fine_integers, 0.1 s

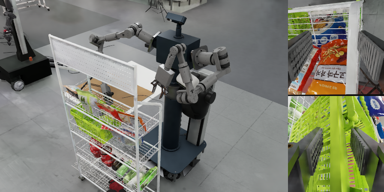R 404 -288 -70, 48 80 -36, 59 1 81, 33. L 406 184 259, 7 -27 -96, 1 96 -27, 53. Camera 1488 1054 1192, -61 -55 -56, -67 74 0
40425,-28817,-7040,13159,22257,17646,3289,40590,18417,25856,43,30429,-4230,5279

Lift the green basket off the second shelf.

41214,-28763,-7178,13335,22316,17623,0,37277,13470,24425,-1432,30174,-3308,5462
